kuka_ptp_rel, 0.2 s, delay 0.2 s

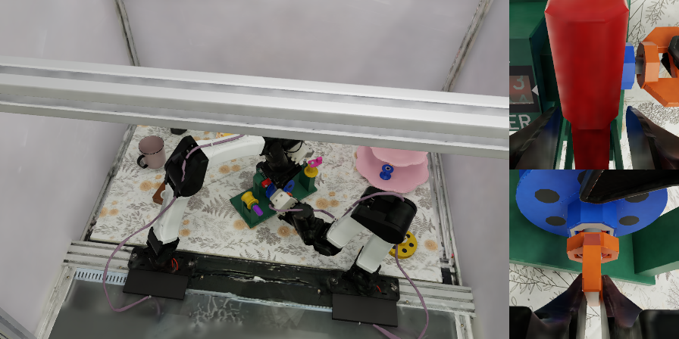R joints 65 85 12 52 35 -25, 227 -72 75, 84 46 -27, 53 -62 58, 9. L joints -50 113 97 -55 2 -2, 266 -18 118, 20 -26 -95, -76 -65 2, 44. Camera -585 -59 1262, 62 8 -78, 13 -99 0

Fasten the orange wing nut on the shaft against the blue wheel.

R: PTP_REL {A1 -0.13, A2 0.26, A3 0.41, A4 -0.30, A5 0.11, A6 -0.19}
R: GRIP(0.0)
L: GRIP(0.0)
